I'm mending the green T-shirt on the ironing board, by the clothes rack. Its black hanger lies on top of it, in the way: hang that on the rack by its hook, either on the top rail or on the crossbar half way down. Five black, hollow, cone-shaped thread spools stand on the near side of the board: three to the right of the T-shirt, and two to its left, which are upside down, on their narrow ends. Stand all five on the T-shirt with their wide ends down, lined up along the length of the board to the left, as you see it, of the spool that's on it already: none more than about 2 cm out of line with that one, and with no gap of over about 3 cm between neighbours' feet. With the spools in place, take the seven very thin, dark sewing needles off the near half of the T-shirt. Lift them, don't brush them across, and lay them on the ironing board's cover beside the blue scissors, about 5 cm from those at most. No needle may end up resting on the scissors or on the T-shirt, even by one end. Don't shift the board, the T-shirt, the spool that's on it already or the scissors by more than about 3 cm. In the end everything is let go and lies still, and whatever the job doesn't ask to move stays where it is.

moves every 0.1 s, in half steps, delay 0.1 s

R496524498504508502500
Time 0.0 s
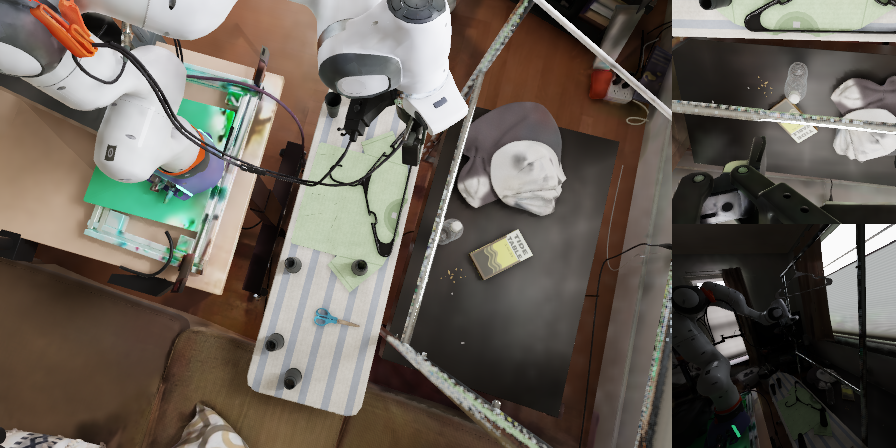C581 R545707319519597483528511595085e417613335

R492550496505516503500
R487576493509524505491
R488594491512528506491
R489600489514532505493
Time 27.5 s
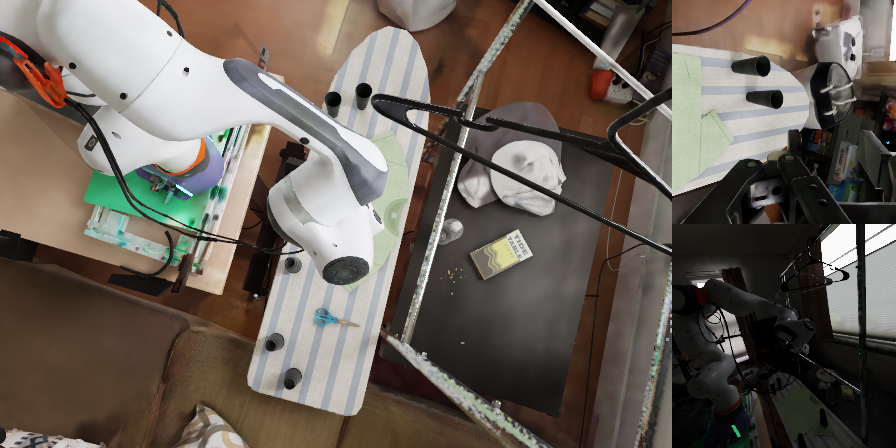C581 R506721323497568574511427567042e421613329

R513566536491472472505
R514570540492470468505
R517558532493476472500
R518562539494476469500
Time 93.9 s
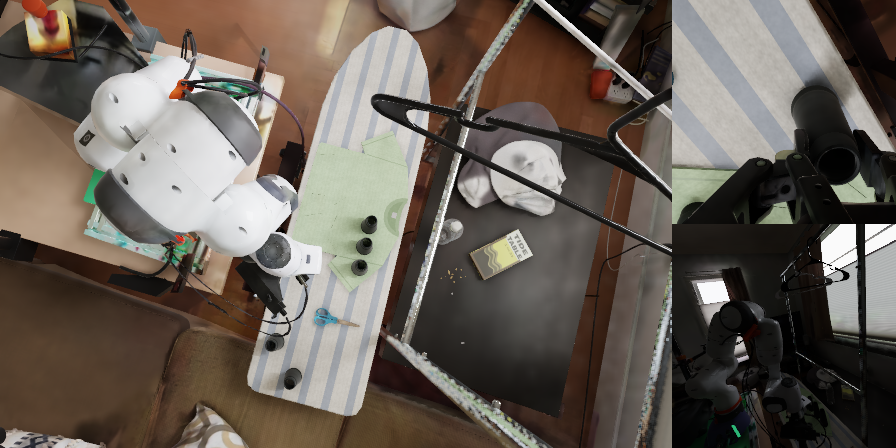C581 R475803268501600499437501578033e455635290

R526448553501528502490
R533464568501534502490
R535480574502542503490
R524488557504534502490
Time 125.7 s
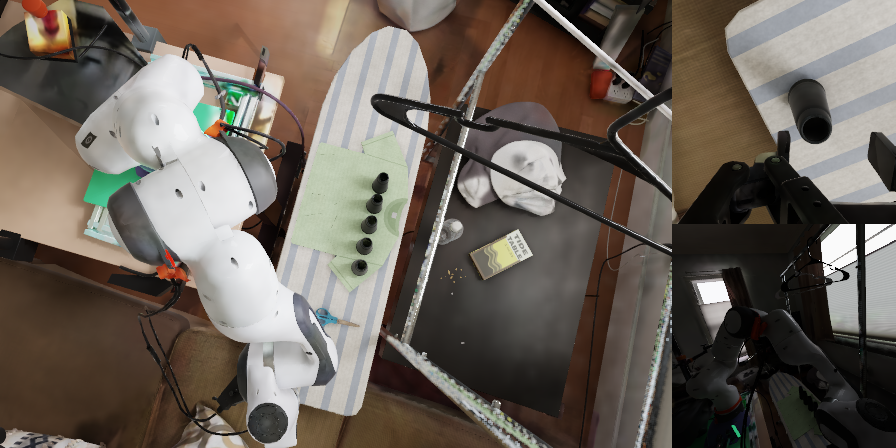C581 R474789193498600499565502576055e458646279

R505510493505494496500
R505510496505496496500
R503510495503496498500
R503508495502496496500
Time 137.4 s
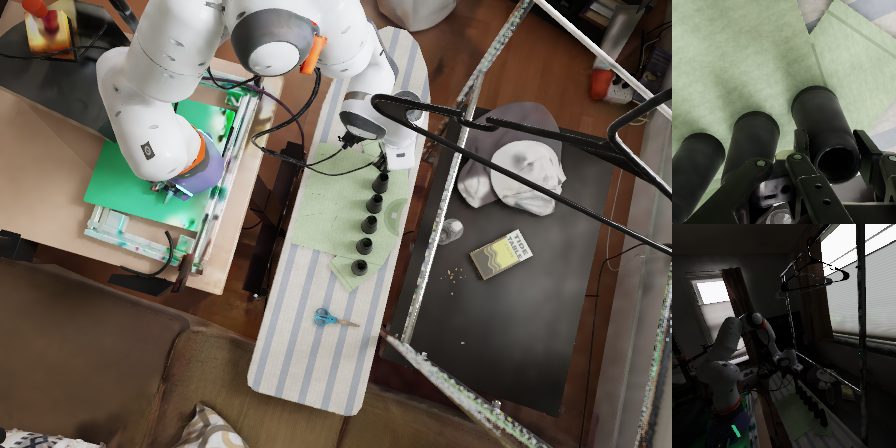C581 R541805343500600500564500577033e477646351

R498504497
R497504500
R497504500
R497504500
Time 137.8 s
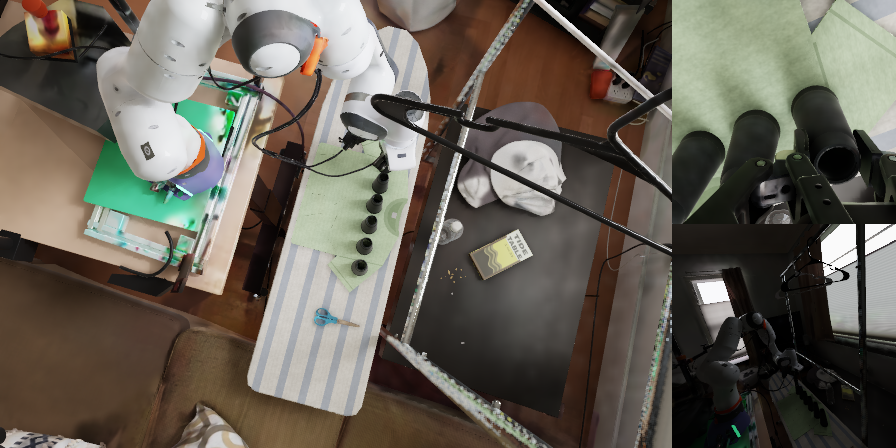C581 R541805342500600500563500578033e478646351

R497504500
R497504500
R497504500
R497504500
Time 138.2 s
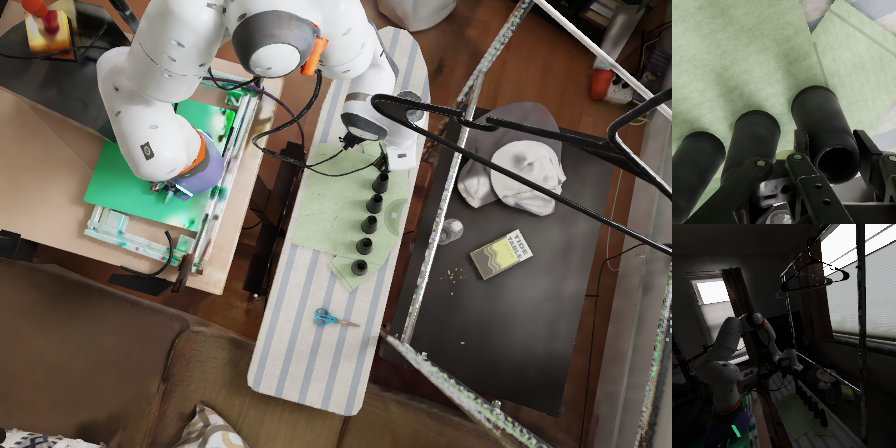C581 R541805342500600500563500577033e478646351

R497504500
R497504500500500500517
R497504500500500500517
R497504500500500500517
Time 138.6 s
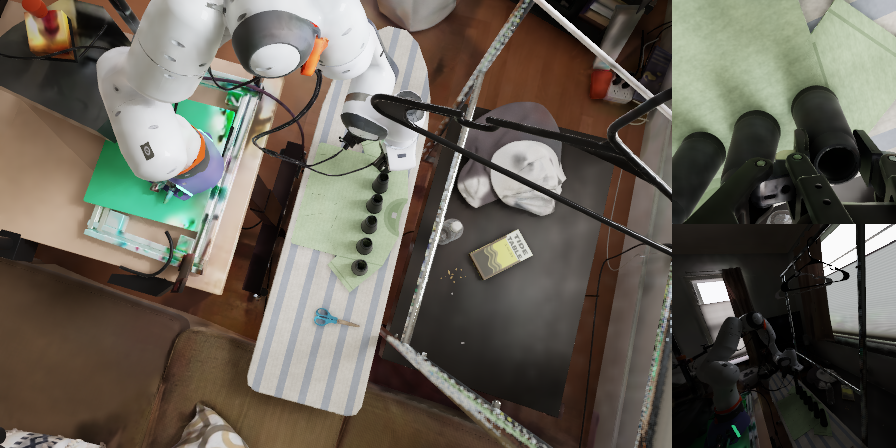C581 R541805342499600500564501577039e478646351

R500500500500500500510
R505494503
R508488504
R507488502
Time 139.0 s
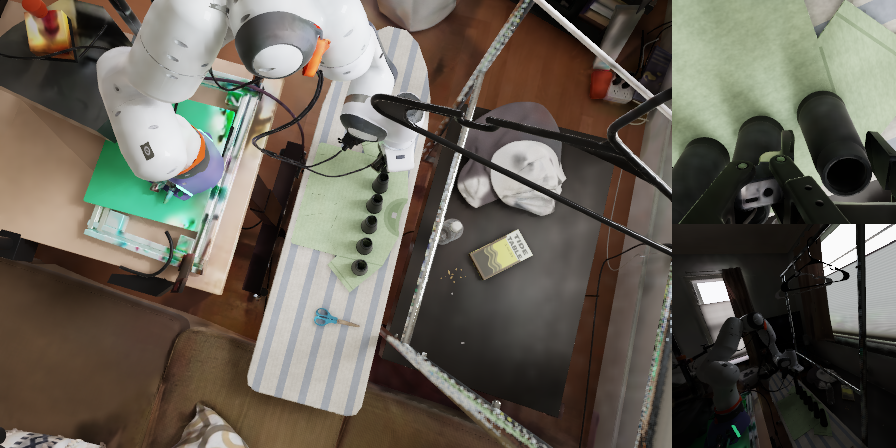C581 R540806342499600500563501577050e479647351

R502490503
R498492501
R497492500
R497492500
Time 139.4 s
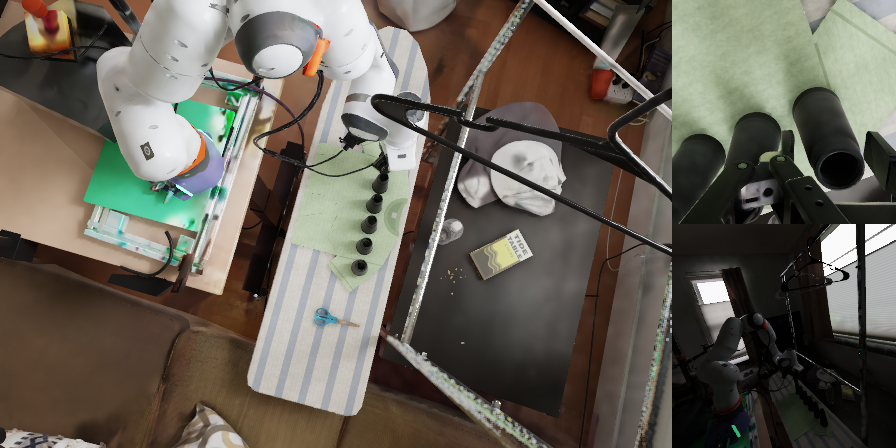C581 R541806342499600500563501577050e478647351

R497494500
R494472499
R493448498
R482410499
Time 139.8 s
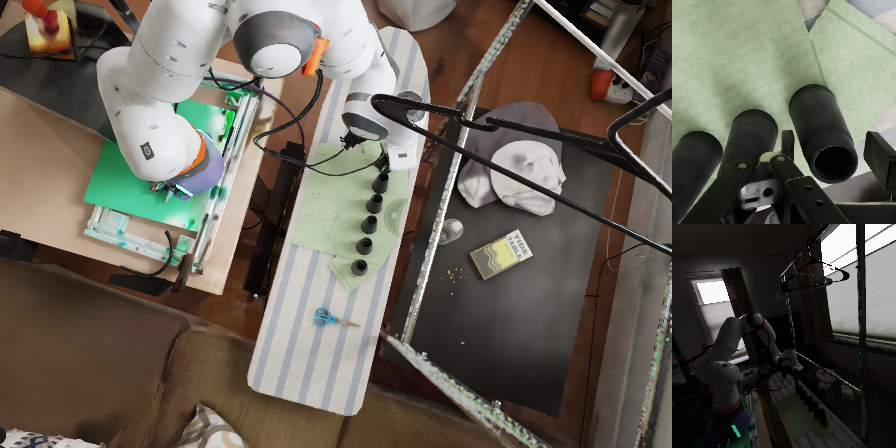C581 R542804343500600500564500577050e476644351

R471378502498498501500
R439400513498492501495
R410434522501486502495
R389472526500484503500
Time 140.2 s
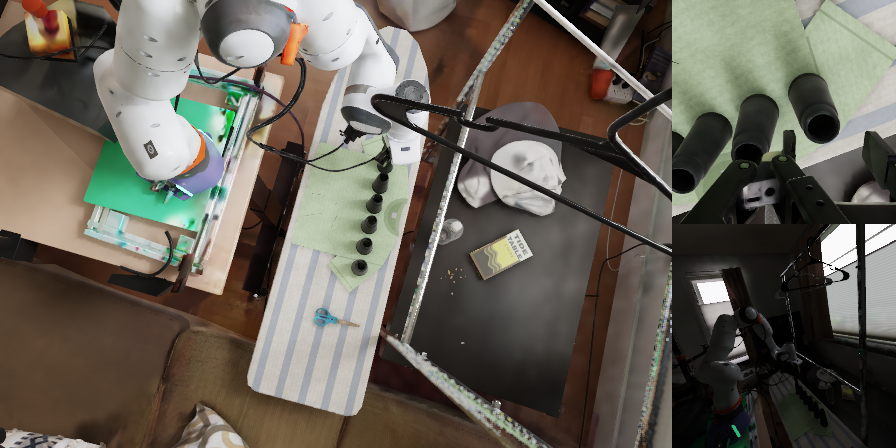C581 R539790344501600501562499578045e469636350

R408492516498486501500
R414502514496482498500
R417504514498480497500
R410504518498478497500
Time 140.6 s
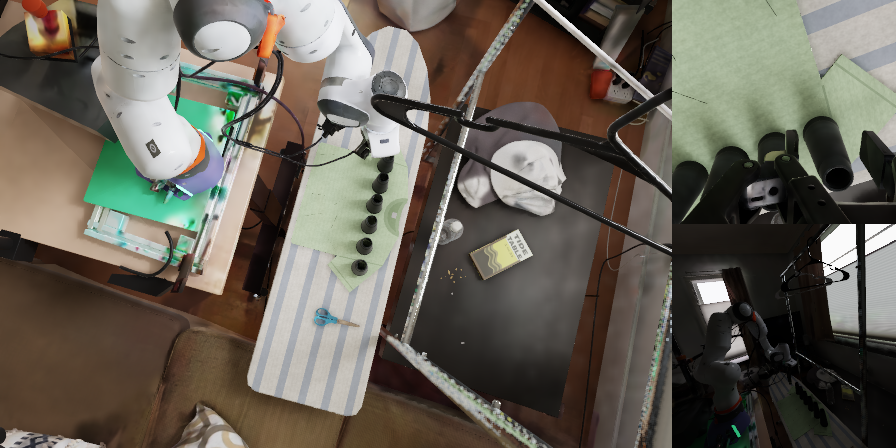C581 R525790347498600501558501581045e462631349

R429500513499482496500
R427498514499480496491
R423498515499476496491
R412500518499474496494
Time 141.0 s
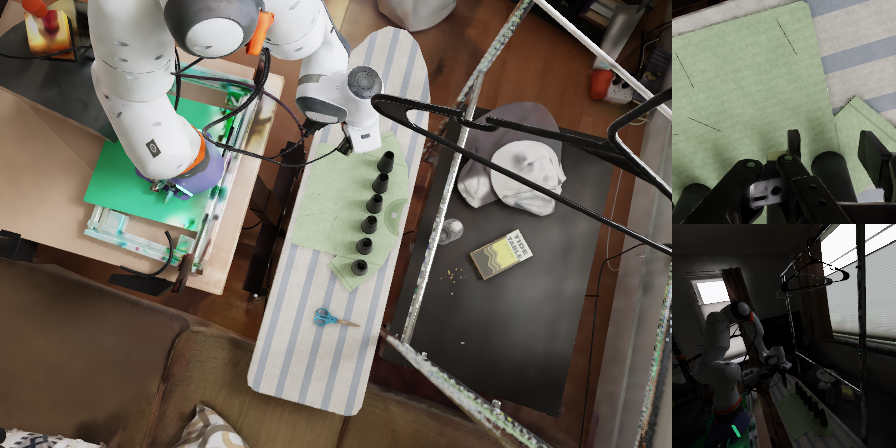C581 R514791350498600500551501586035e459628349

R431500513499478496500
R435500511501470494500
R439502507502460496500
R454502500502452496493
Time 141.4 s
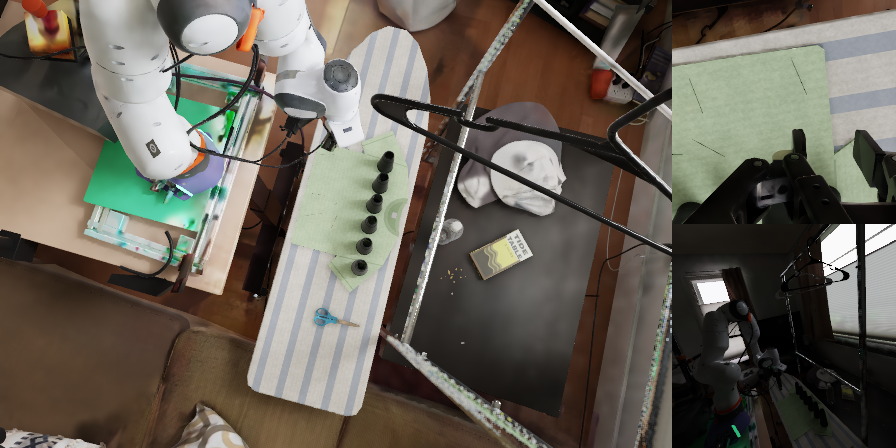C581 R502792353498600500538501592036e457627348

R471502492500448497493
R489502486499446496492
R499506486499446496500
R503530488500456497500
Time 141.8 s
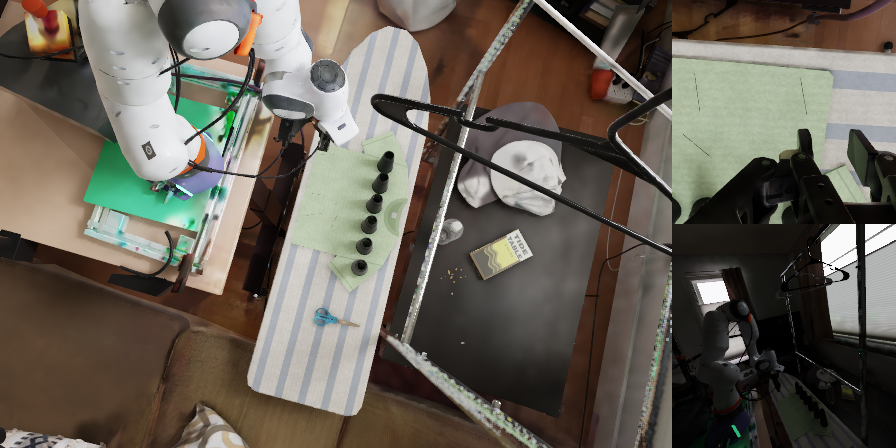C581 R498793353498600500515500599026e458627347

R504556489500466497500
R504580489500478497500
R505600491499486498500
R508612494499490498500
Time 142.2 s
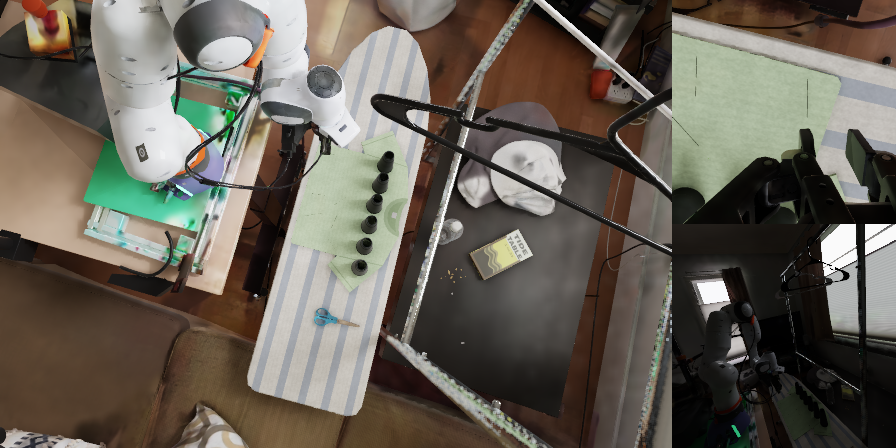C581 R497798352499600501503499600026e464631345

R512614499499492498500
R513592500499494498500
R513584500
R514572502
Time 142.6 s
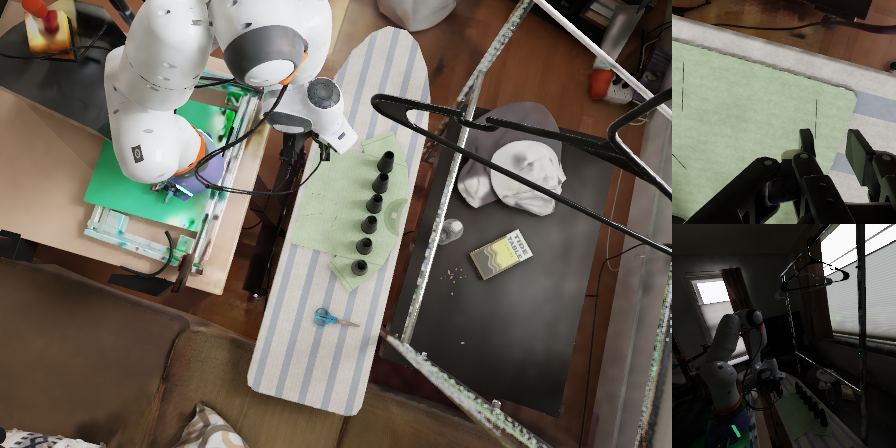C581 R497810351499600500502500600026e476641345

R516564500500494497500
R513550497500494497500
R510546497
R510542497
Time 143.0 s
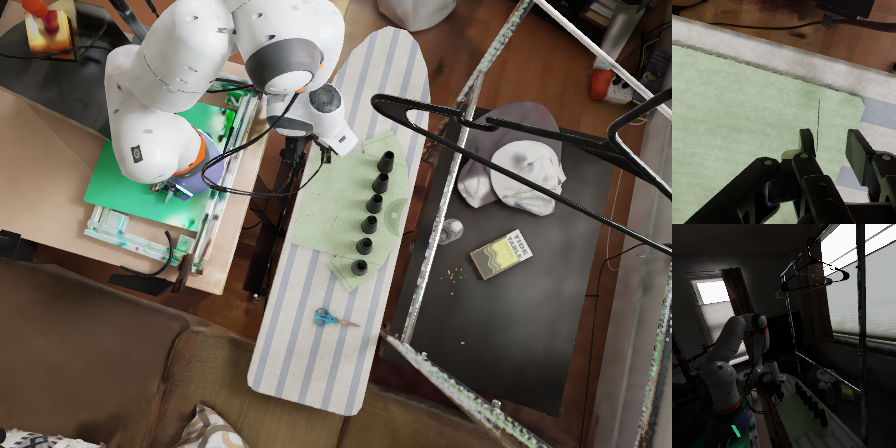C581 R498816352499600500502500600026e481648345

R510538497
R509536498
R508536497
R508534497
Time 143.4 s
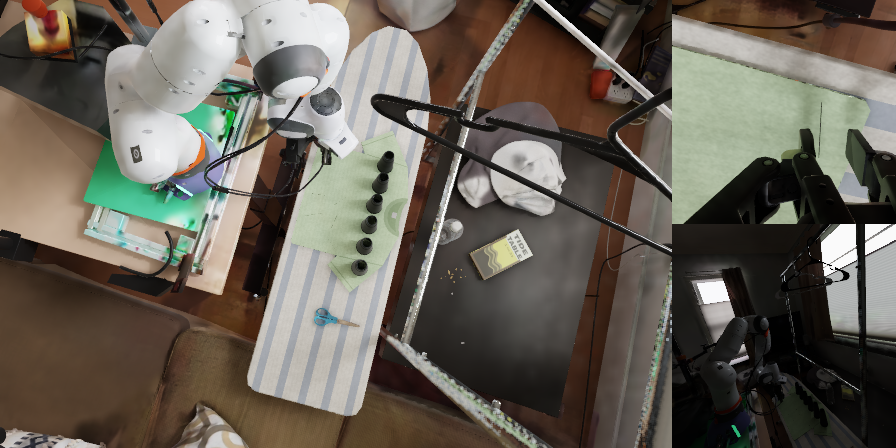C581 R498819352499600500502500600026e483651345

R506534495
R508532494
R508532494
R506528495
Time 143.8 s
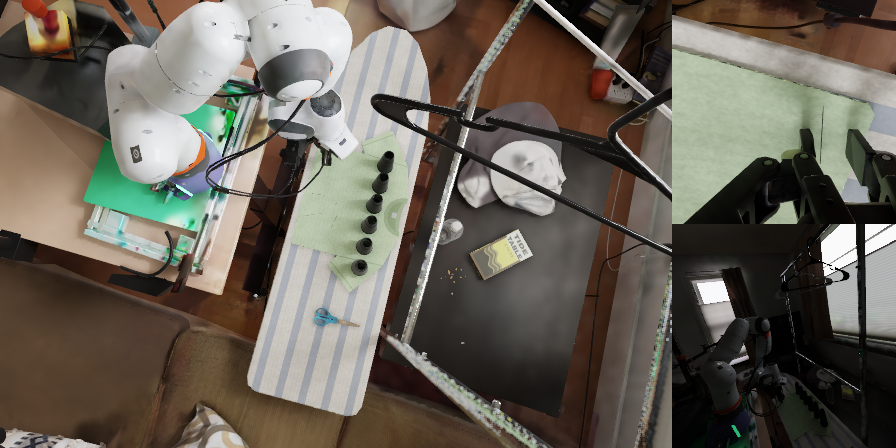C581 R498821352499600500502500600026e484653345

R508524497
R508520497
R508518497
R506516495
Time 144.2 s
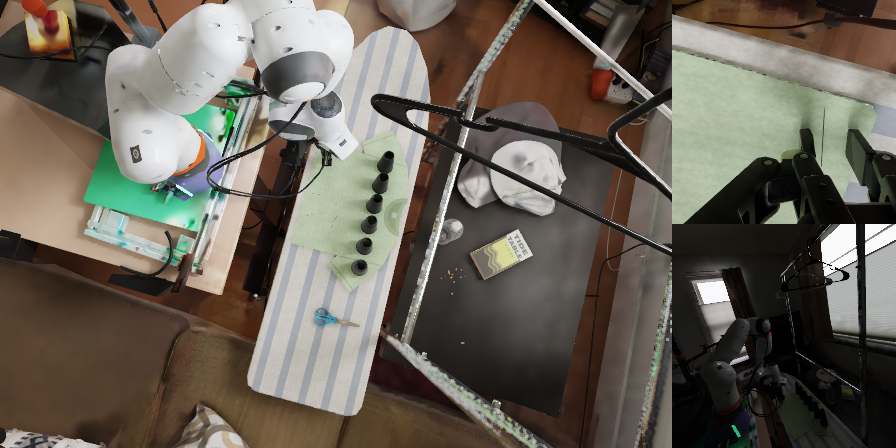C581 R498822352499600500502500600026e485654345

R506516495
R503516495
R502512496
R502508499
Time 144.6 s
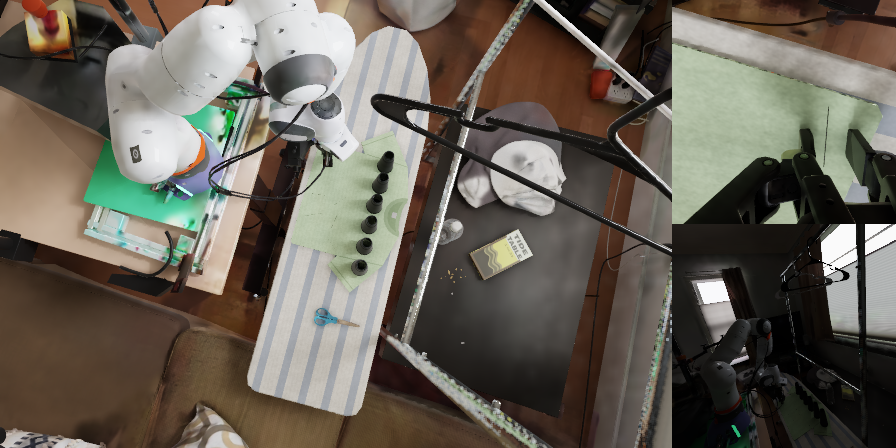C581 R499823352500600500500500600026e486655345

R502504499
R502504499
R502504499500500500474
R502504499500500500474
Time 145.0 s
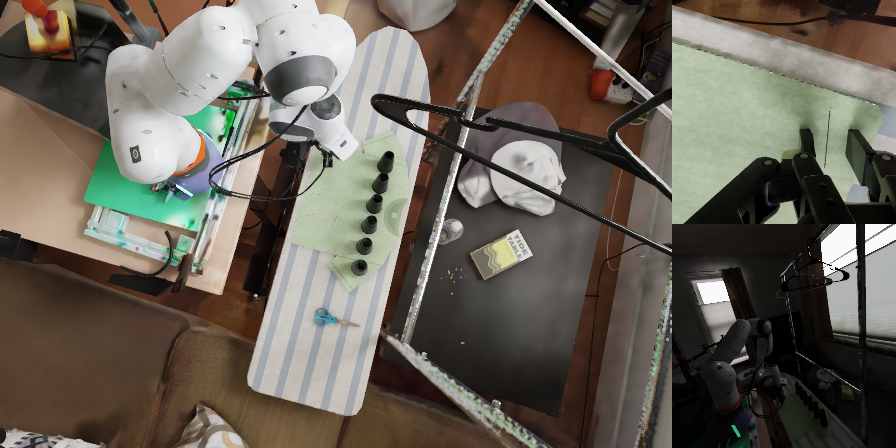C581 R499823351500600500500500600023e486656345

R500506500500500503477
R497502502500500503487
R497502502
R497502502
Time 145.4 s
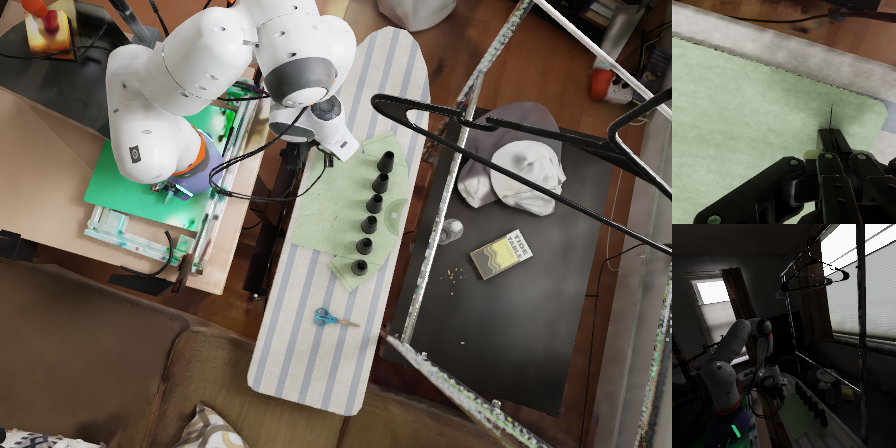C581 R499823351501600500500500600001e486655344

R497502502
R495502504
R497502502
R497502502
R497502502
R497502502
R497476502
R496452501
R494432469
R491414436498504501499
R484422406498506501499
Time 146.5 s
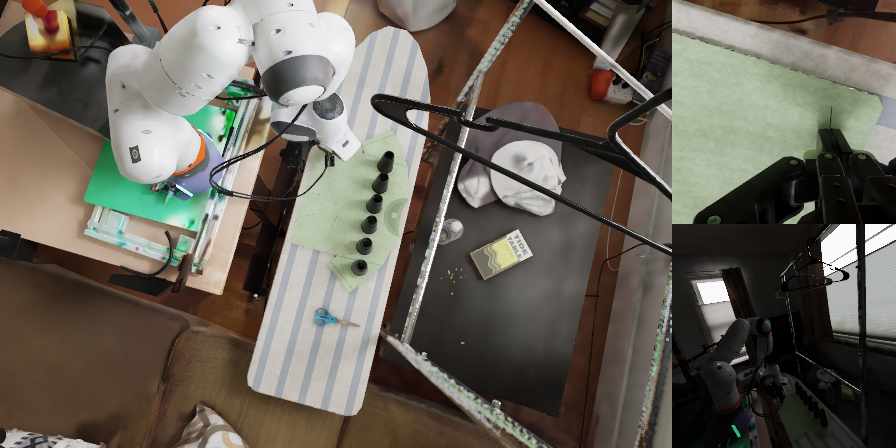C581 R500820350500600500500500600001e484652342

R479436389498508501499
R477454386501506502499
R476468412
R477474416501504502499
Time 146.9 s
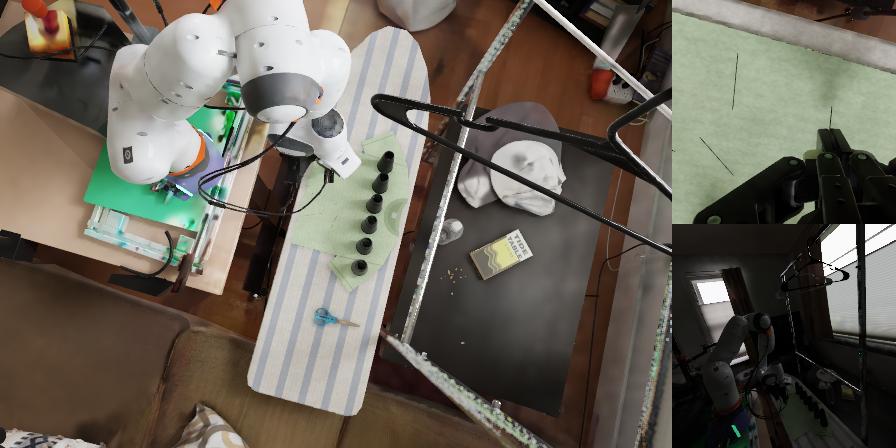C581 R499815334500600500504500600001e482647332

R480476416500506500499
R480474409499506498499
R482474425
R484474421499504498499
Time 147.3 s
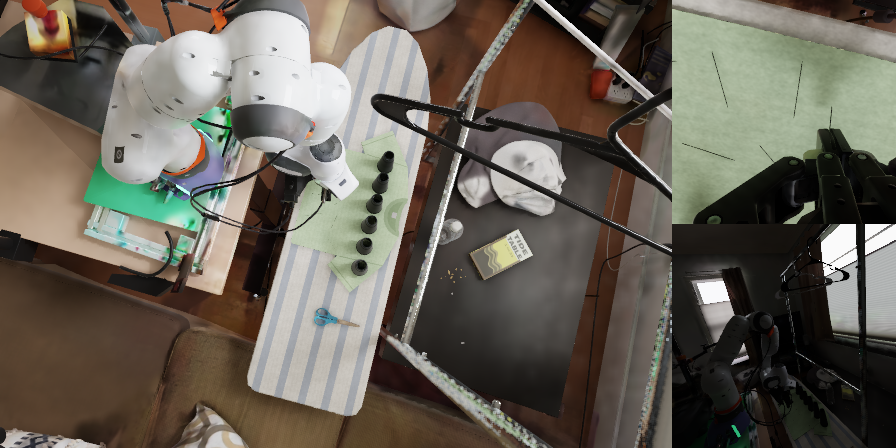C581 R498815322499600501507499600001e481646322

R486472417499504498499
R484472408499506498499
R485474423
R484474421500506500499
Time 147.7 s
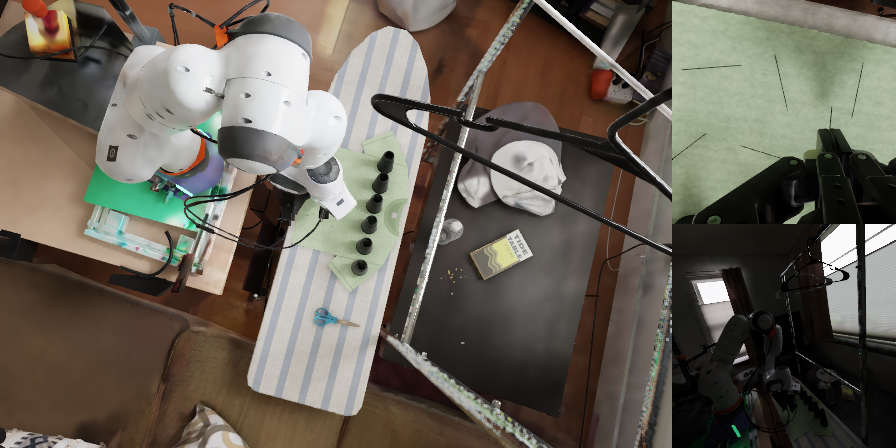C581 R497814310500600500509500600001e479646313

R485476420
R488476410500506500499
R492476425
R492478422
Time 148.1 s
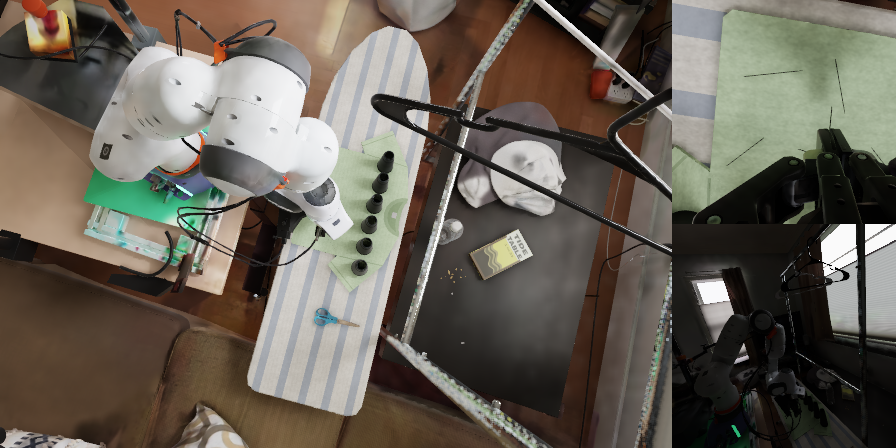C581 R495814298500600500512500599001e476645305

R493480419500504500499
R492480409500506500499
R494480424
R494480421501506502499
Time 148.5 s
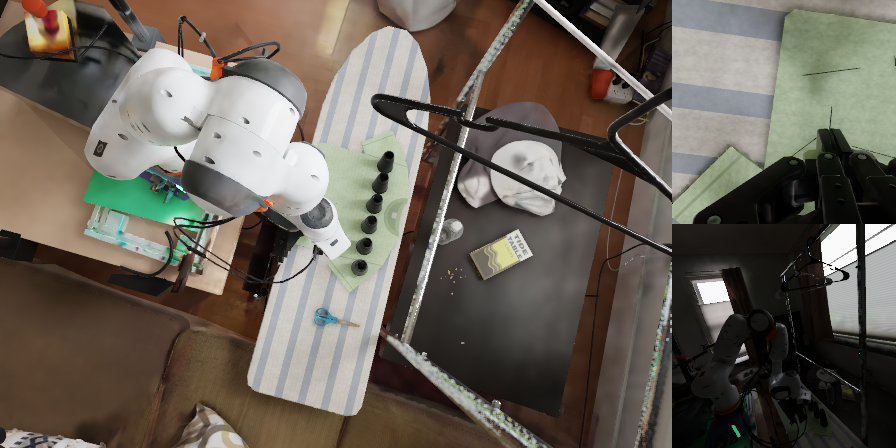C581 R494813286500600500515500599001e473645298

R494480418
R495480410500506500499
R496480424
R497480421500506500499
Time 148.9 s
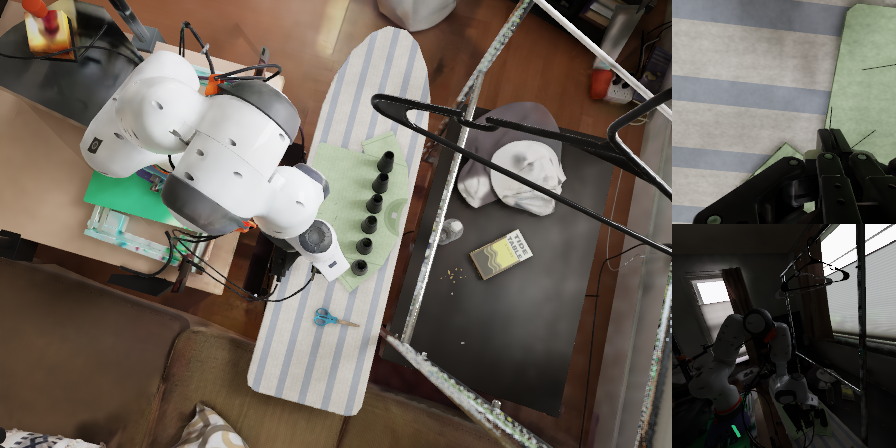C581 R494813274500600500518500598001e469645292

R498482420
R501484410501506502499
R502484425
R507488421
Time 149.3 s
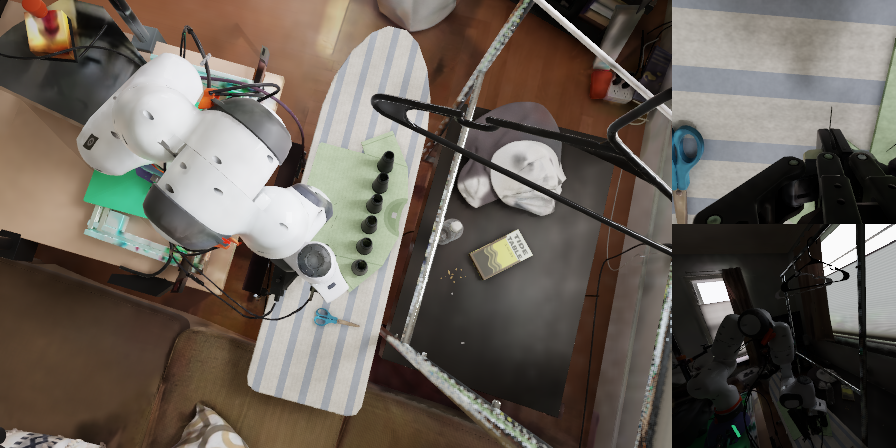C581 R494812262500600500521500598001e465645287

R514492420500504500499
R519496417
R517500434500504500499
R515516445
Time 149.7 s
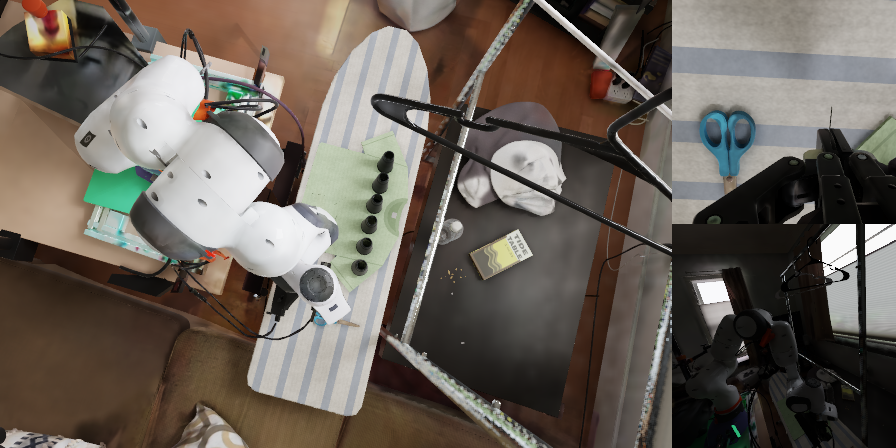C581 R495811250500600500523500597001e462646283

R515528458
R514534466501502502499
R511538476
R508536484
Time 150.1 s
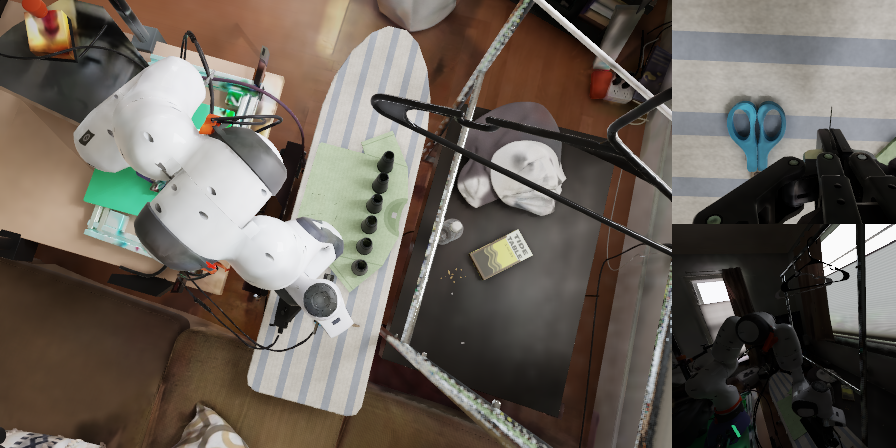C581 R497815245500600500524500597001e463650279

R504530492
R502518493
R502512493
R502510493
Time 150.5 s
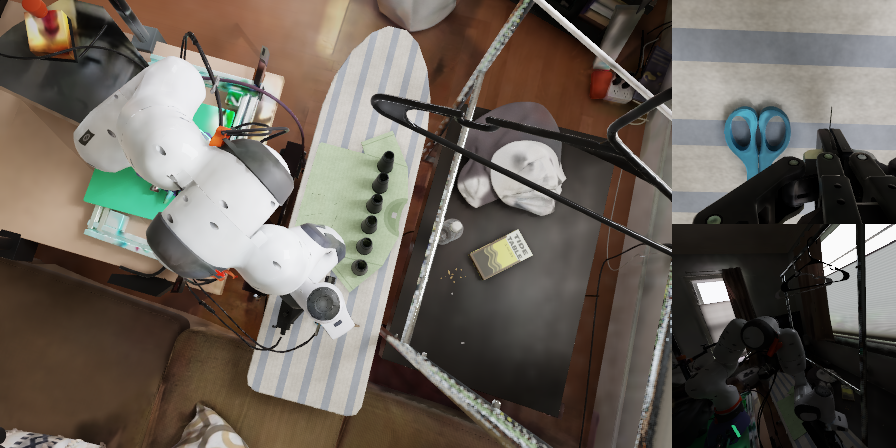C581 R497820244499600501524499597001e465655277

R502510493
R502512493
R502512493
R504508492
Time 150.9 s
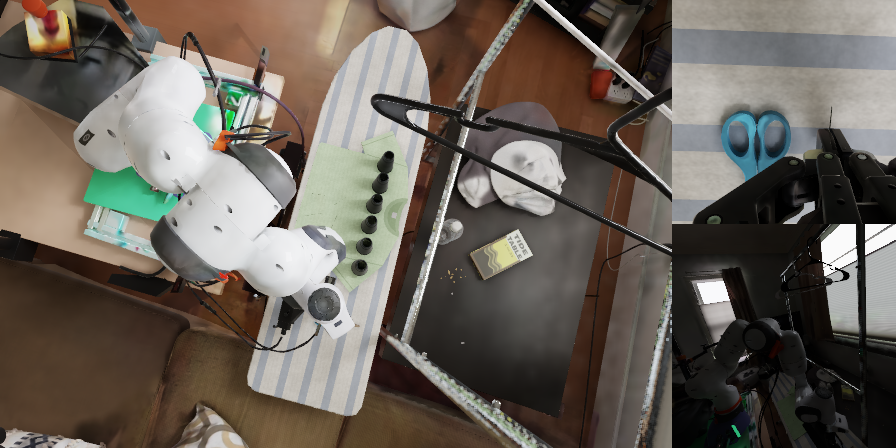C581 R497822245499600502524499597001e465656277

R504502492
R504498492
R504496492
R504494492
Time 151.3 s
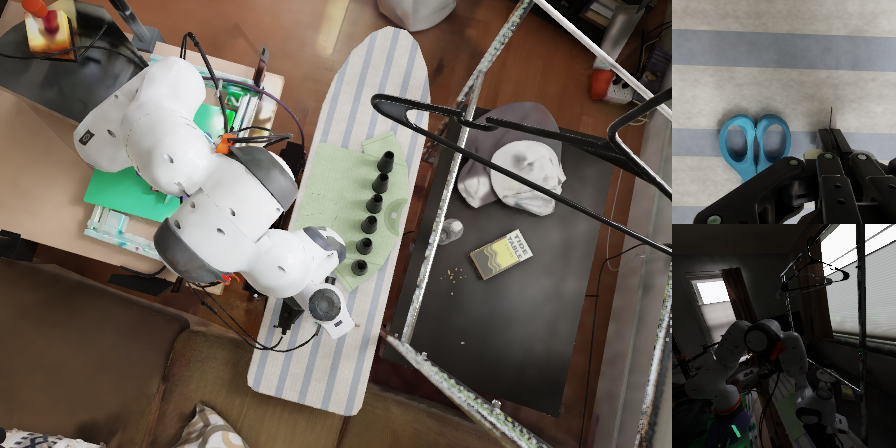C581 R497823245498600502524498597001e466657276

R504494492
R502494493
R500496497
hold
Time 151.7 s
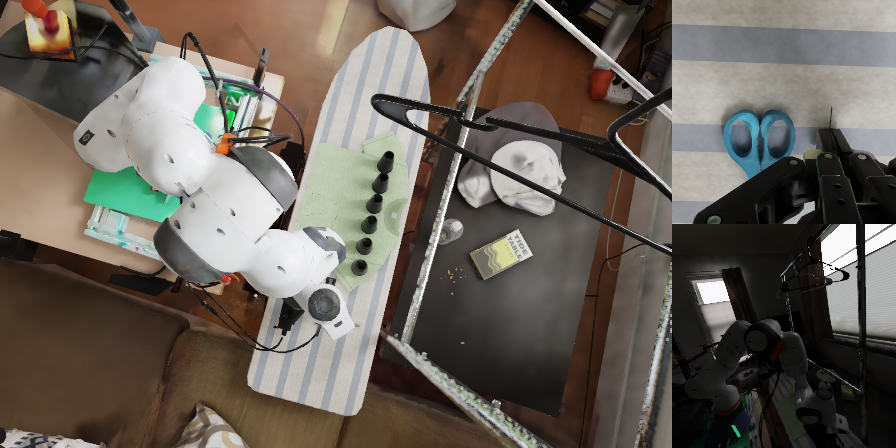C581 R498823244500600501524499597001e466657276

hold
hold
R498498501
R497498502
R497498502
R500498503
R500498503
R498498504
R500498503
R500498503
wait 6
R500496500500500500514
R500496500500500500507
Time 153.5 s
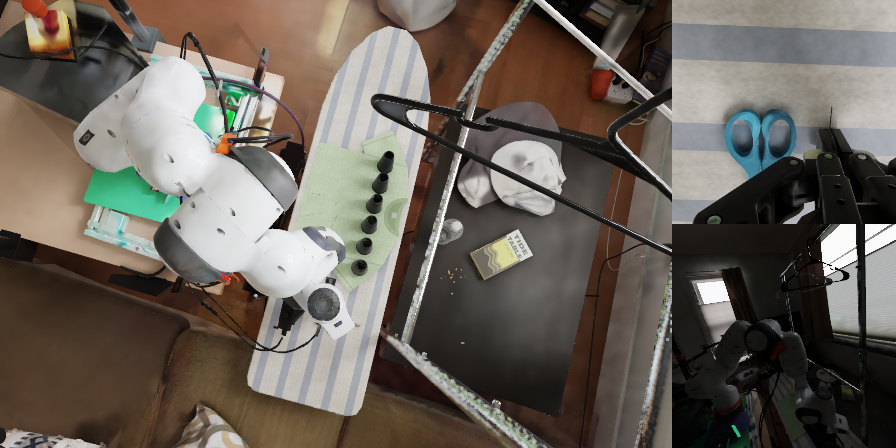C581 R498823244500600501524500597003e466657276

R500498500500502500505
hold
hold
hold
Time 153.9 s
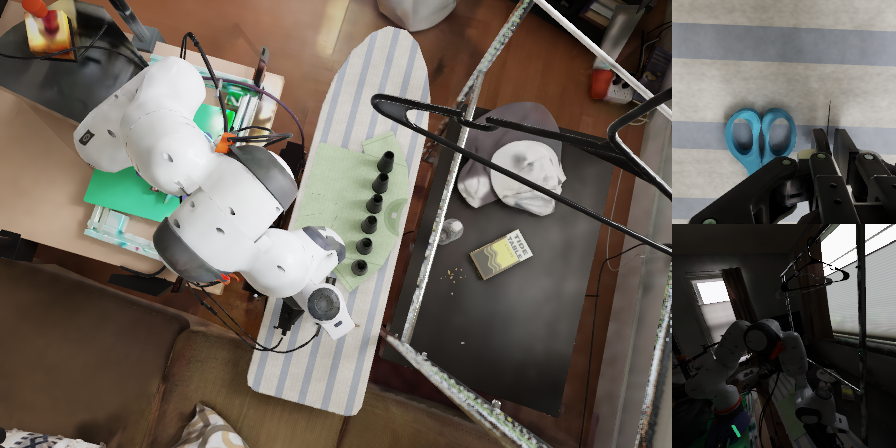C581 R498822244500600500524500597008e465657276

hold
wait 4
R498476501
R498452501
R489432531500494500500
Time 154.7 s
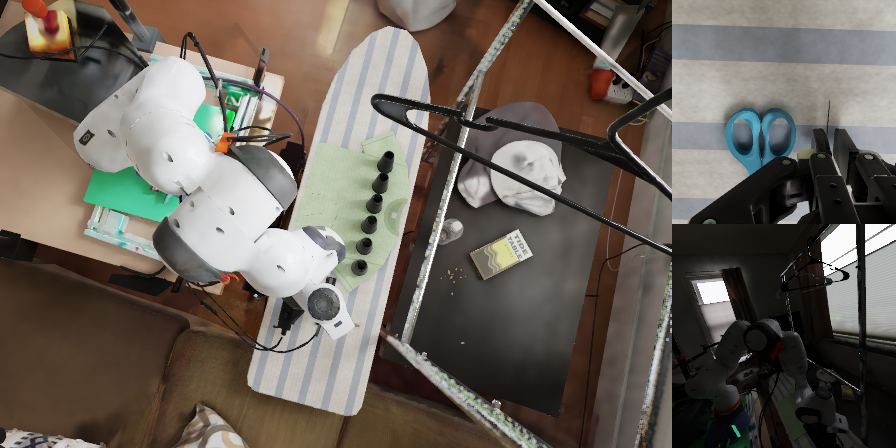C581 R498820243500600500524500597008e465654278

R477420561500490500500
R471436589501484502500
R469456603501480502500
R471474606500480500500
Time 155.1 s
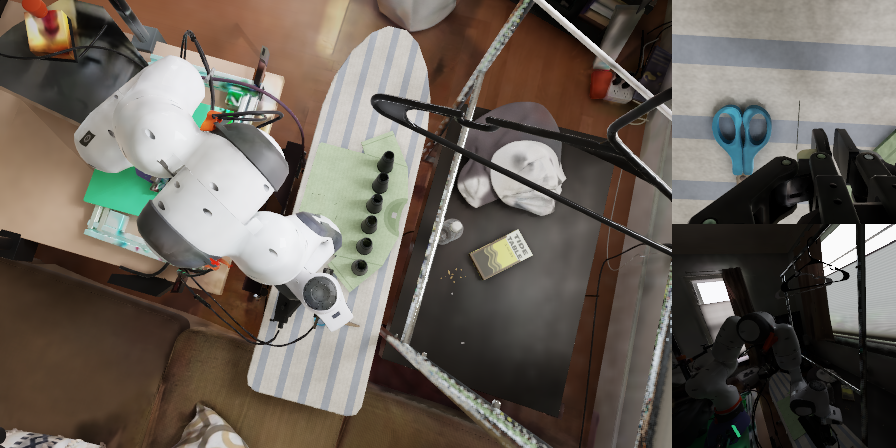C581 R495812253500600500520500598008e463648283

R476488577500484500500
R481492573500484500506
R486494572500482500506
R487494581499480498500
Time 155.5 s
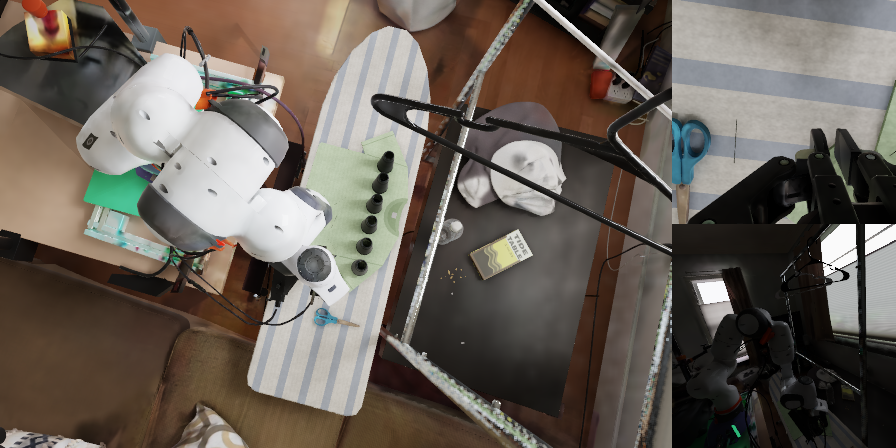C581 R492812266499600501512499599014e465644288

R491494563499484498500
R493494566499484498500
R493496569497484500500
R495496581497482500500
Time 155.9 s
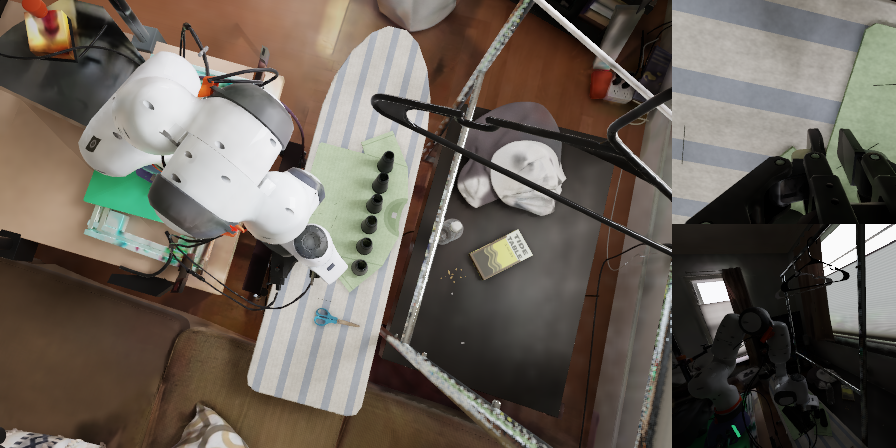C581 R491812278499600501504499600014e468643293

R497496564497486500500
R496496566499486498507
R497496568499486498507
R495496578499484498505
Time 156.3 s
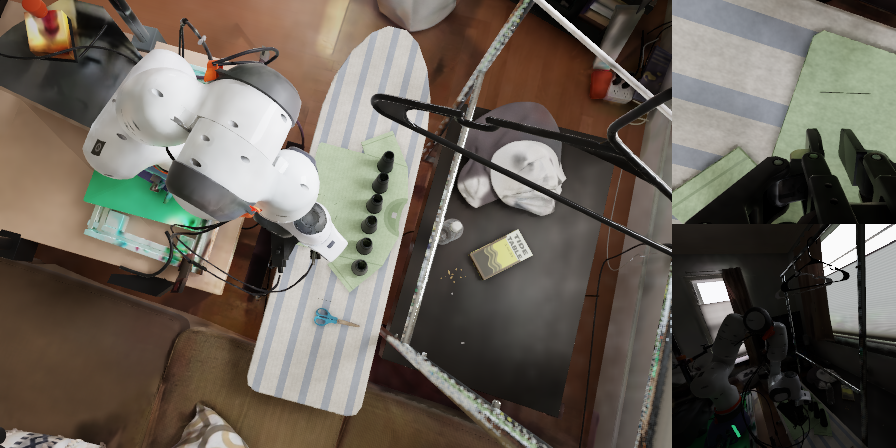C581 R490812289499600501495499600021e472643299

R498496562499488498500
R499502567499488498500
R502508567499488498500
R501512566499488498500
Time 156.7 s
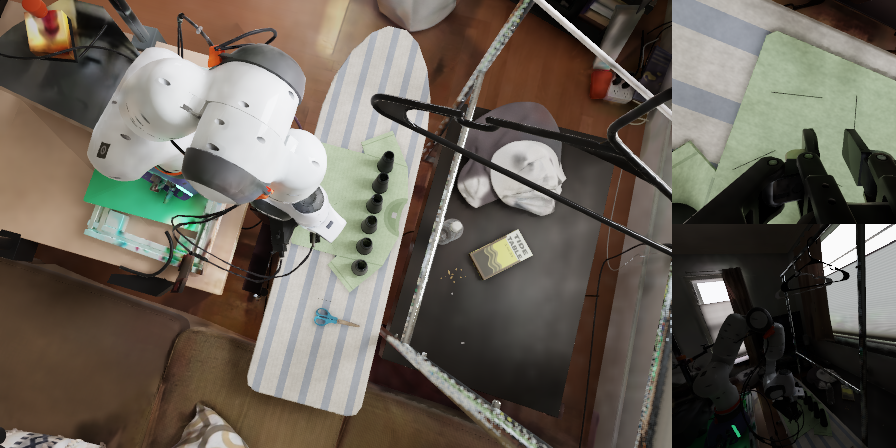C581 R489812300500600501488499599021e475644305

R503530549500492500500
R504542528
R505550509
R507552499
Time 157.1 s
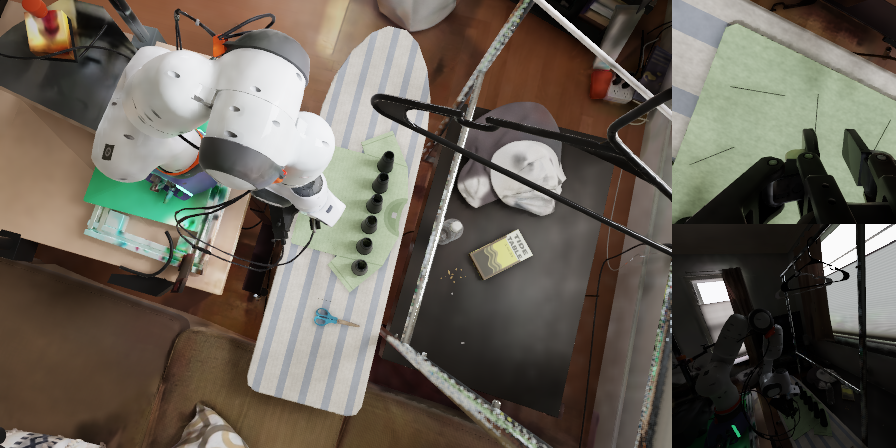C581 R487814307499600501484499599021e478646309

R512552496
R515546496
R516540495
R516536495
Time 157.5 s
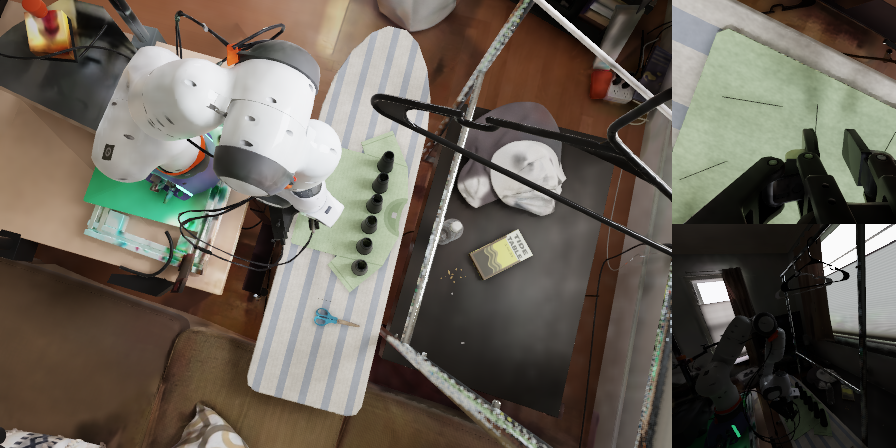C581 R487818307499600501484499599021e481650308

R515534496
R513532495
R513532495
R513532495e521536501
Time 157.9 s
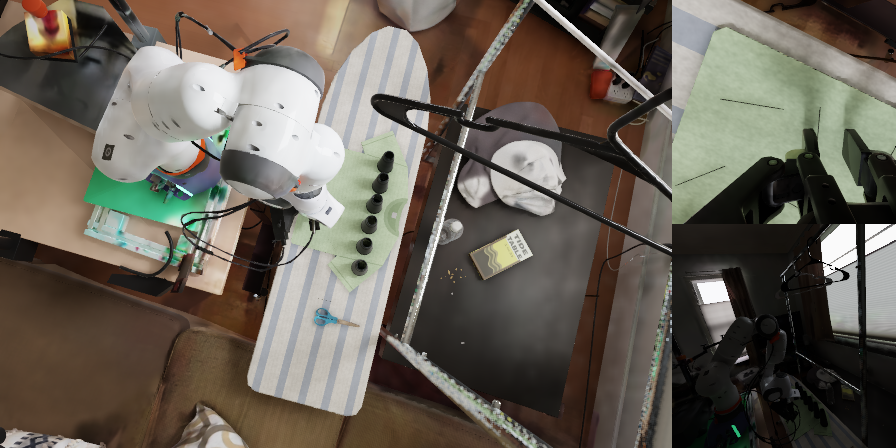C581 R487820307499600501484499599021e482652308

R513528495e520532502
R512526496
R513522497
R513520497
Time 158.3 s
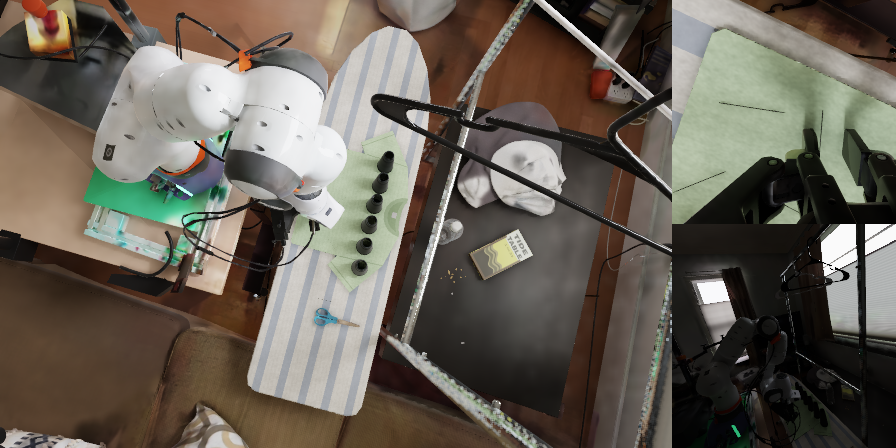C581 R487821307499600501485499599021e483654308

R513518497
R513518497
R510516497
R508514497
